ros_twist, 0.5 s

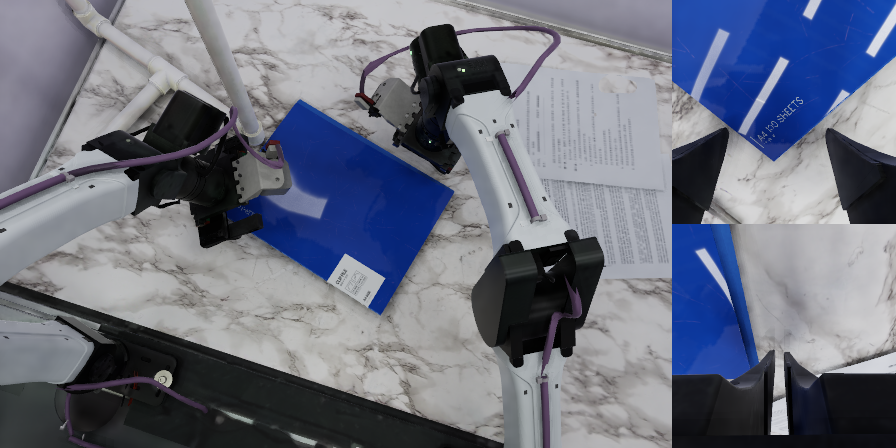R 449 -95 23, 8 3 -100, 96 -27 7, 11. L 279 204 28, 20 -40 -89, -87 -49 3, 91. Camera 129 -11 748, 23 7 -97, 29 -96 0

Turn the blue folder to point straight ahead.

right_twist: {linear: {x: -0.037, y: -0.020, z: -0.006}, angular: {x: -0.04, y: 0.10, z: -0.12}}
right_gripper: {position: 0.011}
left_twist: {linear: {x: 0.012, y: -0.021, z: -0.004}, angular: {x: 0.00, y: 0.00, z: -0.01}}
left_gripper: {position: 0.091}
